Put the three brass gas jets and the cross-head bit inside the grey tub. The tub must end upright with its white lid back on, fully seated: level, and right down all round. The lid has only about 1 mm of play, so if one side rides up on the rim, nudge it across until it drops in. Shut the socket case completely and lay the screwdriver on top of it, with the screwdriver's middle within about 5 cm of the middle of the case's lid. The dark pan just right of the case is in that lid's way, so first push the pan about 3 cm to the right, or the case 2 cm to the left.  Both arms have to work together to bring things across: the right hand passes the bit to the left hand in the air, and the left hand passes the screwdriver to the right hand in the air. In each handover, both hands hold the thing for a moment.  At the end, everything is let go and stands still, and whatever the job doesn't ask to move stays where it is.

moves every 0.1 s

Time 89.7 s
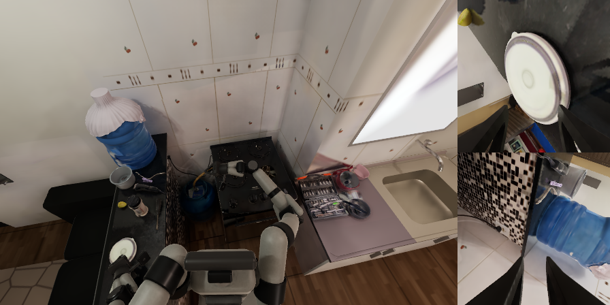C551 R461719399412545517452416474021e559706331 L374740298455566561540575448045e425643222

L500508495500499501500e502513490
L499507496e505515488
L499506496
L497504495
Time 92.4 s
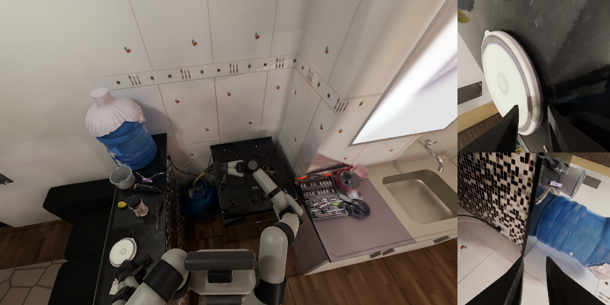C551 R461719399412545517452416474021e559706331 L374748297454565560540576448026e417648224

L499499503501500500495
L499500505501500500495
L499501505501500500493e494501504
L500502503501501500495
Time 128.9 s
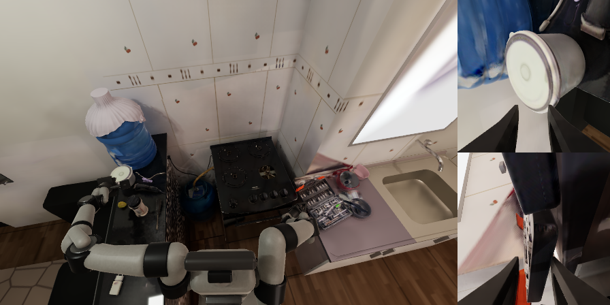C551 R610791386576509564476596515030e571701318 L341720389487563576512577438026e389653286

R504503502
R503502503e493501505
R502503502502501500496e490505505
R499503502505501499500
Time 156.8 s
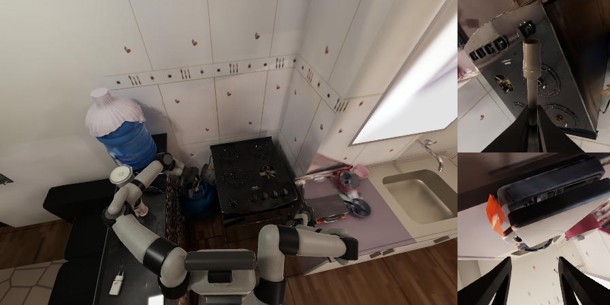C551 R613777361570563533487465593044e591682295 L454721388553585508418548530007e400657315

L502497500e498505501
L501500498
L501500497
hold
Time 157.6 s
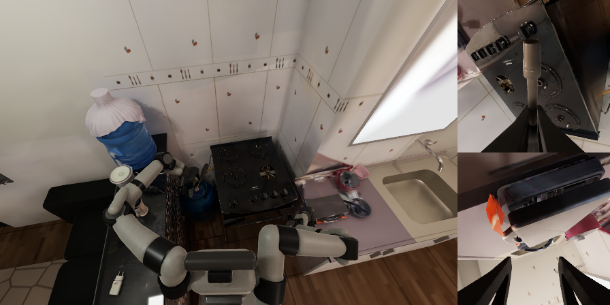C551 R613777361570563533487465593044e591682296 L454721388553585508418548530007e400658316

R476503520502494505500e499503504
R450505540504487511500e497506508
R422502559507479517500e496509512
R397492572510474521500e494511515
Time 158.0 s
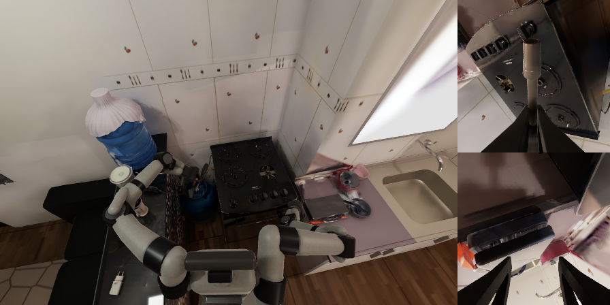C551 R591778376551571549475458587044e590684298 L454721388553585508418548530007e400658316

R380480572511470522500e493512518
R365465568513466523500e491513520
R356449558515464524500e489513521
R355434543516463524500e488513521
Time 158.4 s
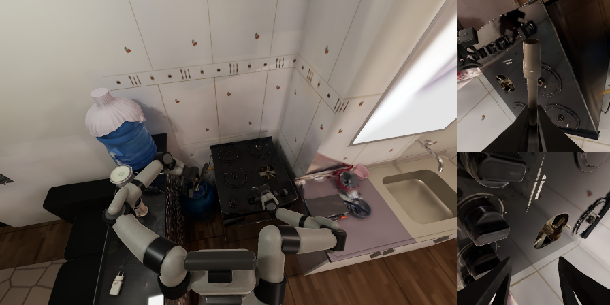C551 R544767398505571571458437565044e587688305 L454721388553585508418548530007e400658316

R360423524517463523500e487512521
R372417507517465521500e487510520
R388417492516467518500e487508519
R408421483515471515500e488506517
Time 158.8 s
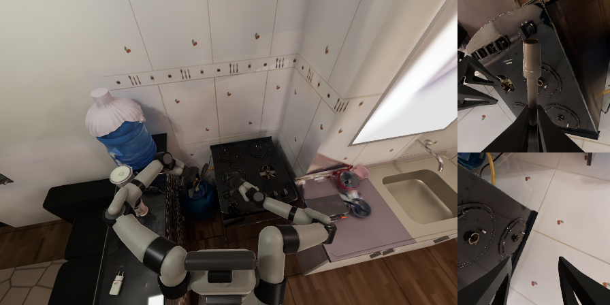C551 R492737402449548571456414526044e582692313 L454721388553585508418548530007e400658316

R429432479513476513500e490505514
R450448480510482510500e492504510
R472469487506489506500e495502506
R488485495503495502500e498501503
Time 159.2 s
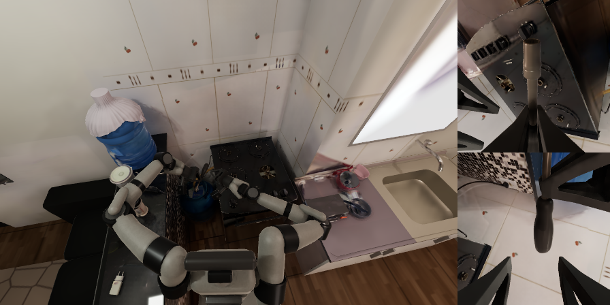C551 R470717395426531560464407505044e579694317 L454721388553585508418548530007e400658316

R497493500
R498495500
R498496499
R498496499
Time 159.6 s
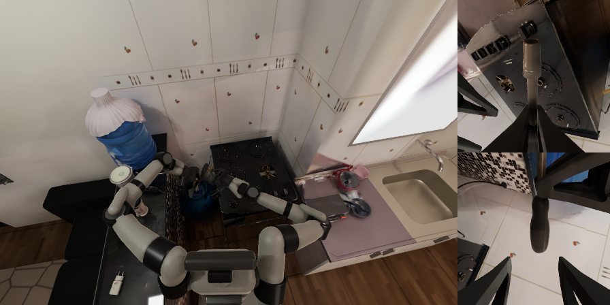C551 R470716395426530560465406504044e579694317 L454721388553585508418548530007e400658316

R498497499
R499498500
R499498500
hold
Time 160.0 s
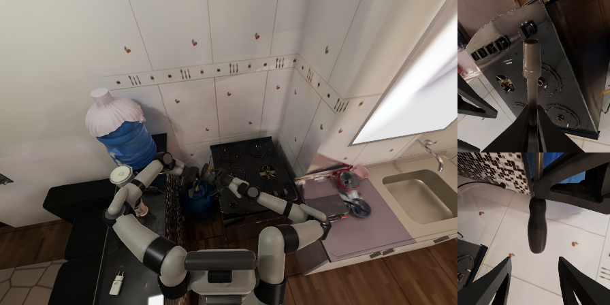C551 R469715395425530560465406503044e578694317 L454721388553585508418548530007e400658316

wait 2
R495501504
R492502508
R492503510
R494504510
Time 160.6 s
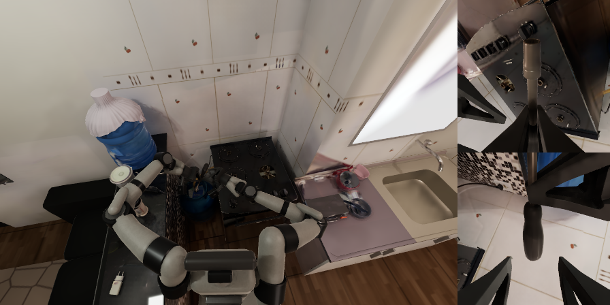C551 R466715397425529559466406502044e576696319 L454721388553585508418548530007e400658316

R493503509
R494504508
R495503507
R496503507
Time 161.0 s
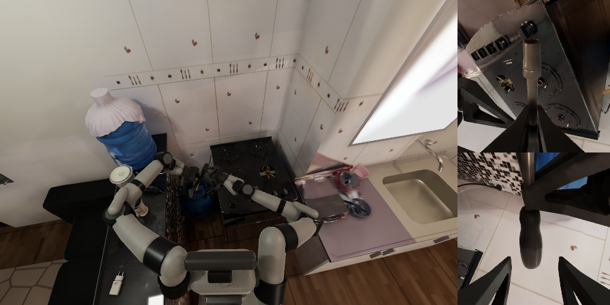C551 R463716399425529559466406502044e573698321 L454721388553585508418548530007e400658316

R497504507
R497504507
R498504506
R498503505
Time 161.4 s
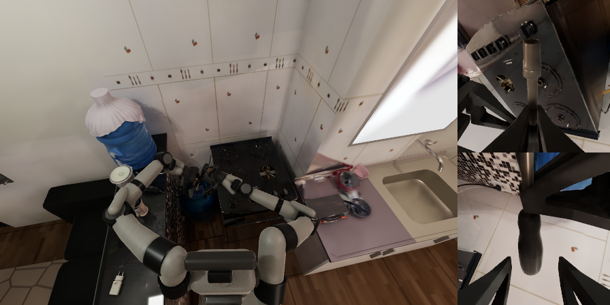C551 R461716401425529559466406502044e571699323 L454721388553585508418548530007e400658316

R499502504
R499503504500501499494
R499504505500501499494
R499505506
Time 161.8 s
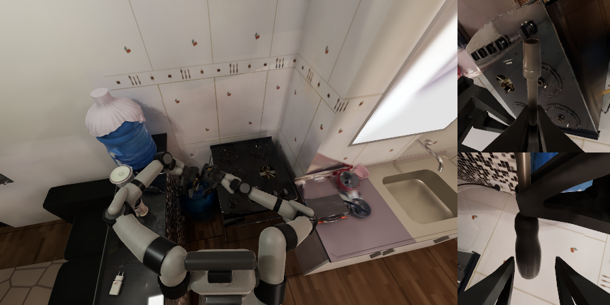C551 R460716401425529559466406502038e570700324 L454721388553585508418548530007e400658316

R499505506
R498504505
R498504504
R498504504
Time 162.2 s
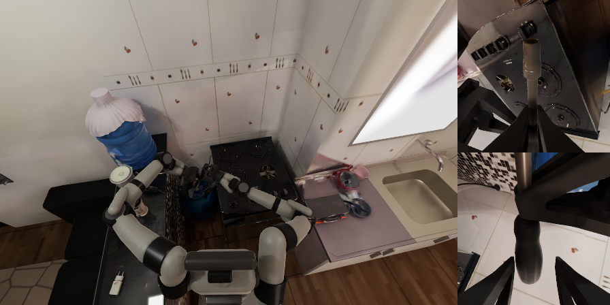C551 R459717403425529559466406502038e569700325 L454721388553585508418548530007e400658316

R498505505
R498504504
R500503503500501500494
R501503502500500499494
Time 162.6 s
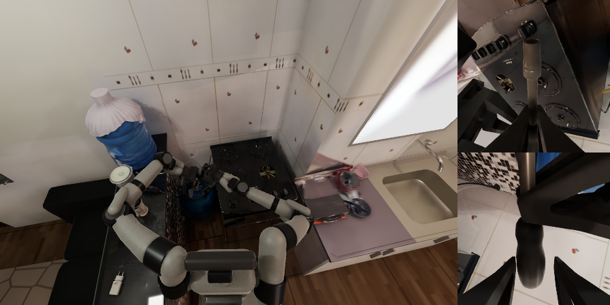C551 R458717404425529560466406502036e568701325 L454721388553585508418548530007e400658316

R501502502500500500488
R501501501500500500488
R501500501500501500488
R501500501500501500488
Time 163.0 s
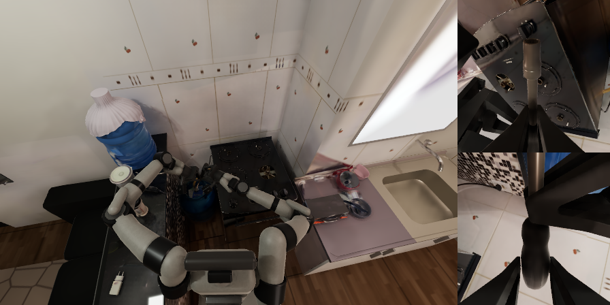C551 R458718404425529559465406502027e568701325 L454721388553585508418548530007e400658316

R500501501500500500494
R500501500500500500494
R500500500500500500494
R500500500500500500504
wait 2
L500500500500500500518
